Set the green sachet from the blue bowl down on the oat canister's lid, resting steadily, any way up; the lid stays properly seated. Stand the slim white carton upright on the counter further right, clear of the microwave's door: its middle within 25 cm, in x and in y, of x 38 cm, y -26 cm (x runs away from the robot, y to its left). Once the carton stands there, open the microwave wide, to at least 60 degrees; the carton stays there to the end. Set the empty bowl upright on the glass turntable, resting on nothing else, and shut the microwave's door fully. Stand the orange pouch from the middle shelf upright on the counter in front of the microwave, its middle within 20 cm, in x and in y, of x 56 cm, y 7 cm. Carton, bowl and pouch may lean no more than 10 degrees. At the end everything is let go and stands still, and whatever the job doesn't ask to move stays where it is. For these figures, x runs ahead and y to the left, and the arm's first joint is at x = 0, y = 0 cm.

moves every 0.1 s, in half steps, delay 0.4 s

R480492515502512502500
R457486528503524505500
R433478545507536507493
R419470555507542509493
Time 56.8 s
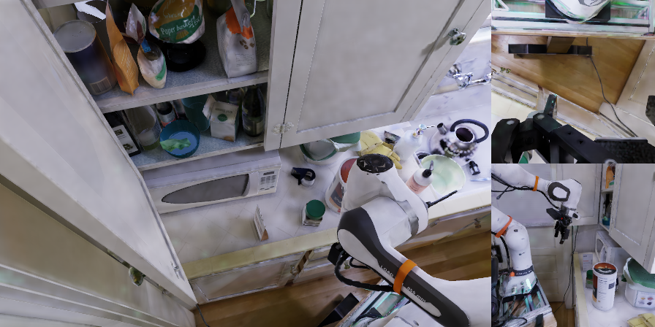C563 R565742306504595468424482438084e618656225

R428470552505536507495
R425470554505538507500
R420468559505542507500
R430472552505538507500
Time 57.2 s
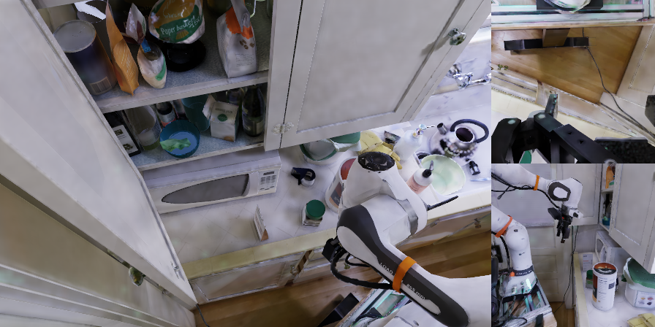C563 R560741309498595470418481445080e617655226

R427470554505538507493
R425470557505542507493
R433472553505536507494
R429470556505538507500
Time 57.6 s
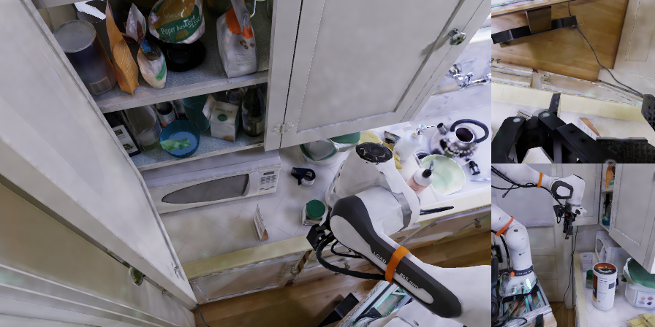C563 R549738315489596475410479461078e614653229

R425470557505542507500
R431472552505538507500
R429470554505540507492
R425470557505542509492
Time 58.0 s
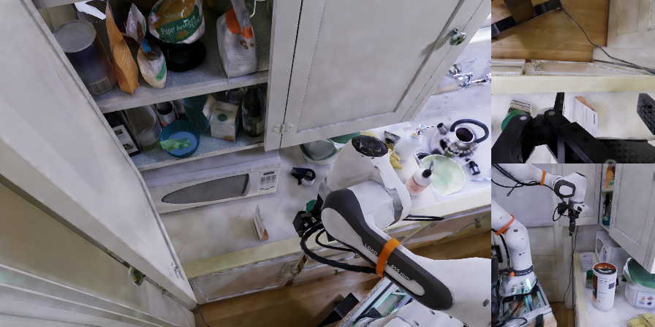C563 R540735322481596480406477477071e611651232

R433472553505536507494
R429472556505538507500
R424470559505542509500
R431472552503538509500
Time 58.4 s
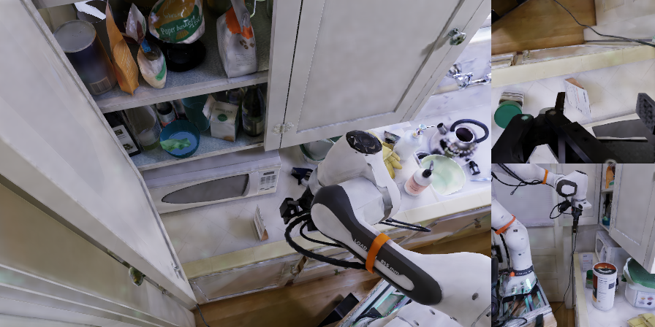C563 R530731328475596488404474494066e608649234

R427472556505538509493
R422470559505540509493
R431472552505536509494
R427470554505538509500
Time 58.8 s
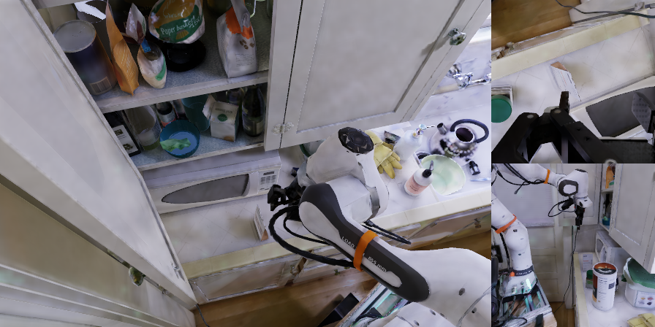C563 R521728335470595496405470510062e604648237

R422470559505542509500
R431472552503538509500
R425472556503538509492
R422470559504540511492
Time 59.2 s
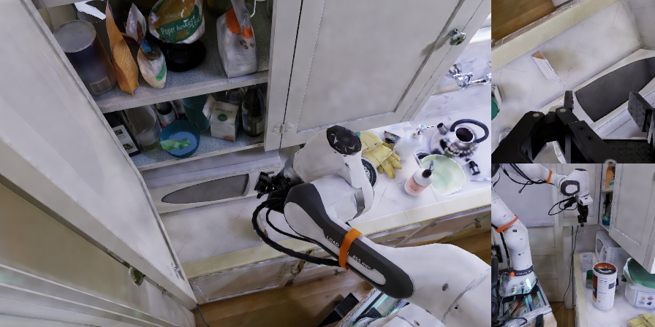C563 R511725341466594505410466526055e600646239

R431472556505536509494
R429474558505538509500
R426474564507542507500
R435476559505536505500
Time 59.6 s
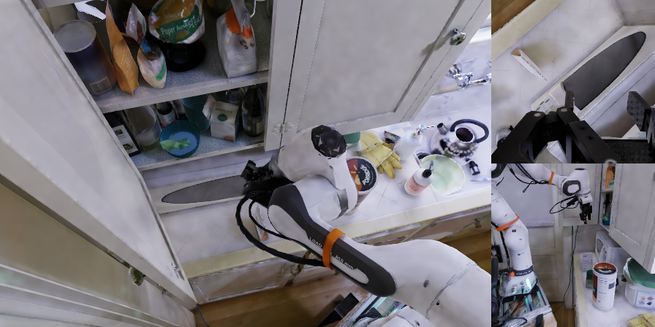C563 R502721348464592514417462541050e595645242

R430480560507538507495
R425482566507540507495
R434484561505536507495
R428488564505538509500
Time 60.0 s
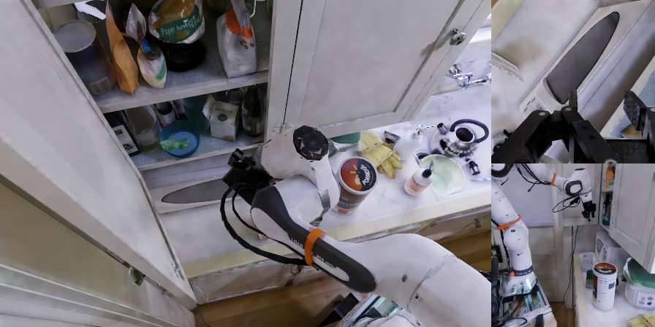C563 R492718354463590523428457555047e590645246

R423490569507540509500
R432490563507534509500
R431494558505534509500
R435494555505532509500
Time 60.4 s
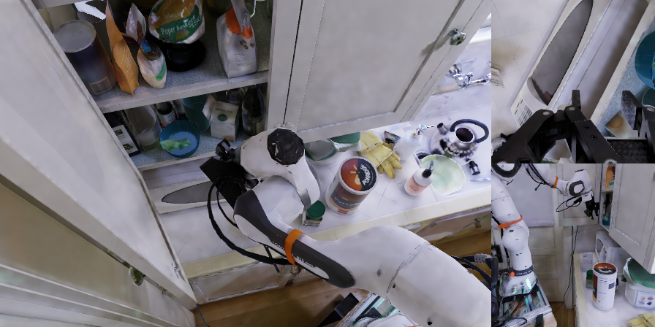C563 R483716361466588532441453565042e584645252

R441492554505530509500
R444490548505526509500
R458490538503518509500
R464490535503514509500
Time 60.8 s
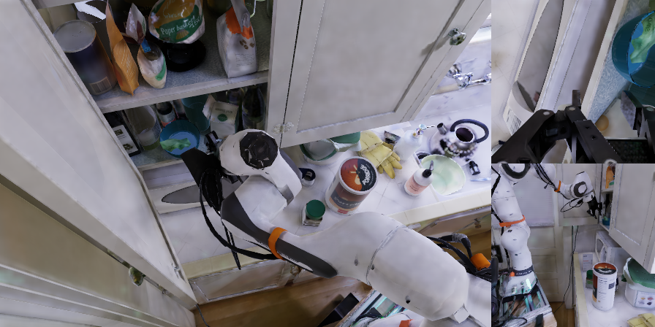C563 R475716368470586541454449573042e579645260

R469490530501512506500
R472490528503512505500
R472490526501512504500
R474492524501512504500
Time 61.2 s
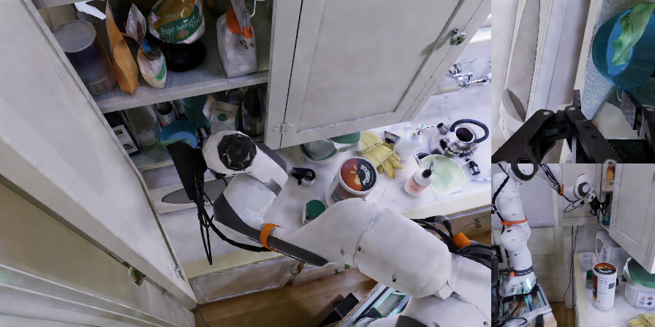C563 R469717372473585546465447577042e576646267

R476492523501512504500
R479494521502510502500
R483494516500508500500
R486492510
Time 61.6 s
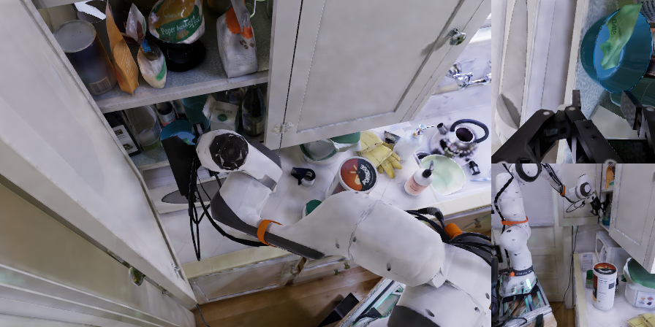C563 R465716375473583549470445578042e575647271

R491492507
R493492505
R495492505
R495492503
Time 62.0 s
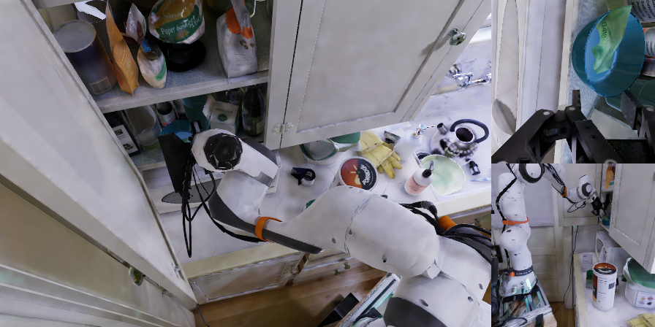C563 R463717377474582550473444578042e574648273

R495494503
R495496503
hold
hold
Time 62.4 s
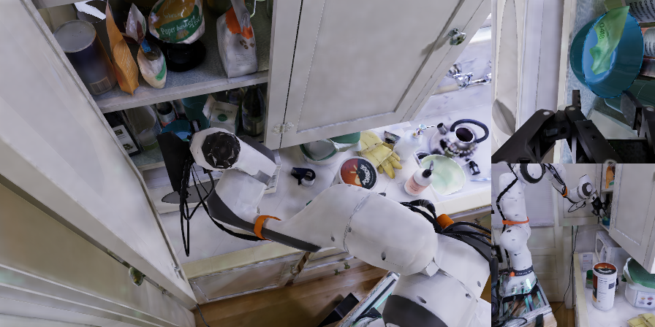C563 R463716378475583550474444579042e574648274

hold
hold
hold
hold
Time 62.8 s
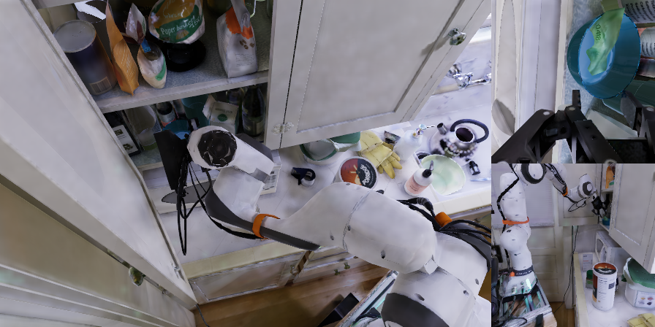C563 R462715378475583550475444579042e573648275

hold
R484506510502500498500
R466512521503502496500
R447520532503502494500
R431528540501502492500
R431536540497502493500
R436542539493502493500
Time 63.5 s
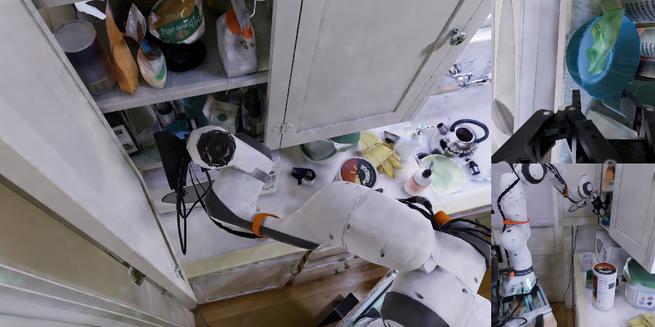C563 R462716379476583551474444579042e572649277

R451544531489500494500
R466544525487500494500
R477542519487498494500
R484538514487498494500
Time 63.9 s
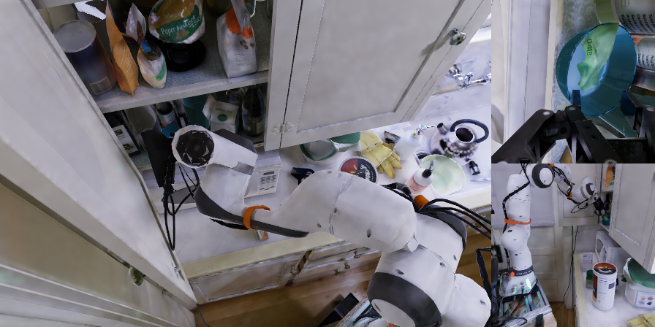C563 R455719383481583553473444578042e568652285

R487534508491496495500
R487530504494494497500
R488520498496494497500
R490512497498494498500
